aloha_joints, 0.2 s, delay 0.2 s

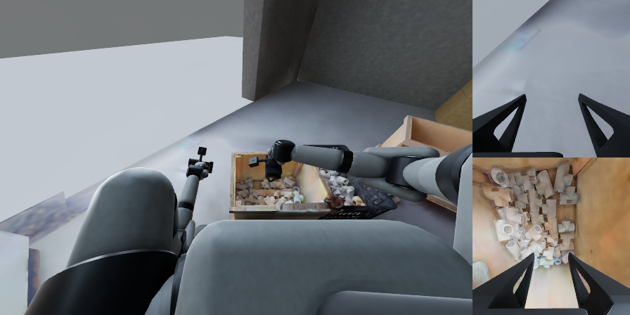R joints -43 39 -66 -112 -20 68 -65, 448 -105 207, 1 -1 -100, 99 -12 1, 59. L joints 6 14 0 -98 -1 39 -1, 593 272 122, 75 11 -65, -3 -98 -20, 89. Torso joints 15. Base. Camera 63 60 740, 69 0 -72, 0 -100 0
[0.102, 0.245, -0.007, -1.704, -0.009, 0.683, -0.009, 0.99, -0.745, 0.672, -1.158, -1.959, -0.350, 1.187, -1.130, 0.65, 0.015, 0.000, 0.000, 0.000]

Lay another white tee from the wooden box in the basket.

[0.102, 0.245, -0.007, -1.704, -0.009, 0.683, -0.009, 0.99, -0.586, 0.459, -1.154, -1.666, -0.431, 1.104, -1.029, 0.67, 0.015, 0.000, 0.000, 0.001]
